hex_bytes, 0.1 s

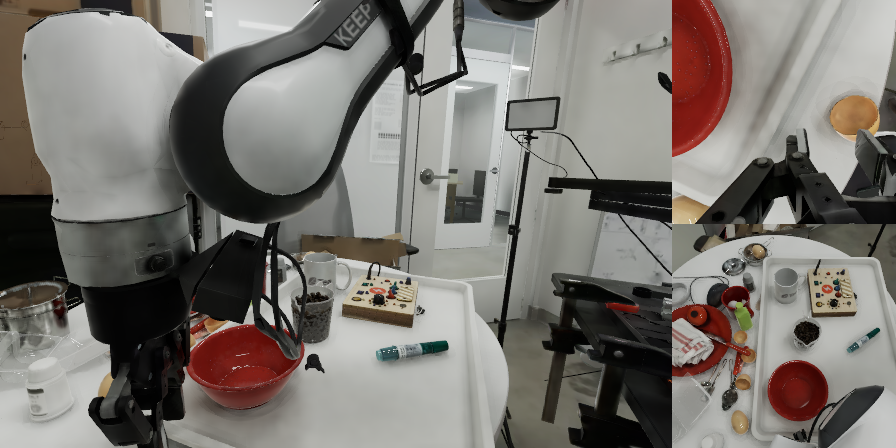R -158 254 267, 4 100 7, 10 7 -99, 36. Camera 336, 0 19 98, 100 -2 0

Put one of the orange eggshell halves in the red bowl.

7FB83481F80080080090C
